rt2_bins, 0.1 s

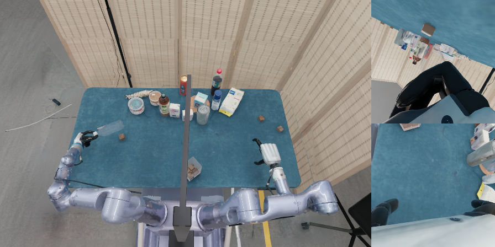R 327 -359 215, 31 53 -79, 90 11 43, 102, tips -16 72 136, -21 161 137, -27 79 86, -39 82 70, -56 79 65. L 437 522 108, 66 -73 -17, 62 65 -43, 31, tips 8 97 112, 28 126 138, 30 80 88, 41 82 68, 57 79 64. Camera -136 0 1289, 50 0 -87, 4 -100 2

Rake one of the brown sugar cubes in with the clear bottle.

0 128 128 128 128 128 128 0 128 128 128 128 128 128 128 128 128 128 128 128 128 128 128 130 123 137 132 127 123 255 128 128 128 128 128 128 128 128 128 128 128 128 128 128 128
